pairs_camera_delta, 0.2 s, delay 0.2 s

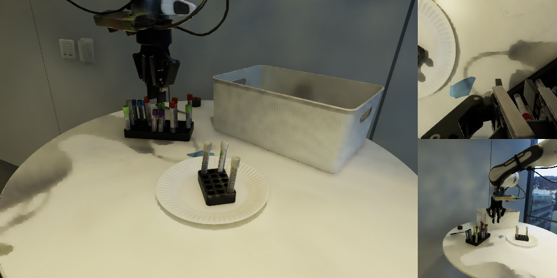R -121 -100 651, -4 91 42, -73 -31 61, 30. Camera 346, 3 -90 -44

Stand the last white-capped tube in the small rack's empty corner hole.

position x=-36 y=-21 z=+48 rotation rx=-4.7 ry=-1.7 rz=-4.8 grip=-1
